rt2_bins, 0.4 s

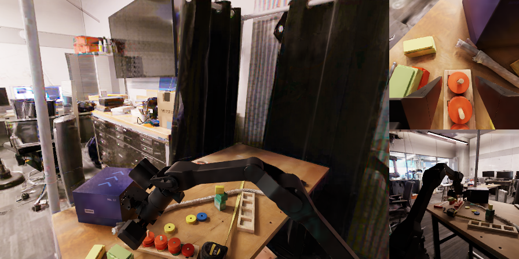R 568 156 50, 56 18 -81, 31 -95 0, 51. Camera 158 447 480, 54 -80 -25, -83 -56 -1

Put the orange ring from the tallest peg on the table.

0 128 128 121 128 128 128 103
